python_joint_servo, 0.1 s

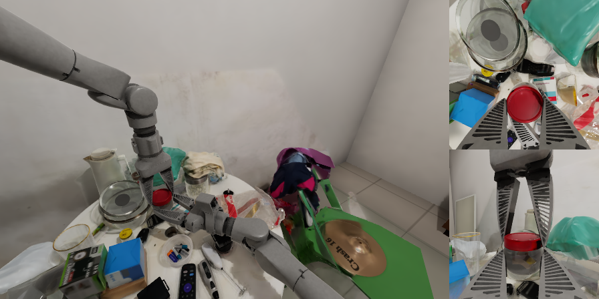R joints -40 -11 -37 -82 15 6 33, 507 242 151, 37 93 0, 93 -37 0, 69. L joints -86 32 159 -95 149 17 54, 508 248 190, 0 0 -100, 70 -72 0, 70. Base. Camera 42 23 642, 87 0 -50, 0 -100 -1
right.servo_j([-0.704, -0.194, -0.654, -1.437, 0.259, 0.110, 0.583])
right.gripper.move(0.069)
left.servo_j([-1.497, 0.553, 2.776, -1.656, 2.601, 0.294, 0.937])
left.gripper.move(0.070)
base.move(0.000, 0.000, 0.000)

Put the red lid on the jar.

right.gripper.move(0.028)
left.servo_j([-1.486, 0.552, 2.775, -1.620, 2.686, 0.429, 0.917])
left.gripper.move(0.066)
base.move(0.000, 0.000, 0.001)
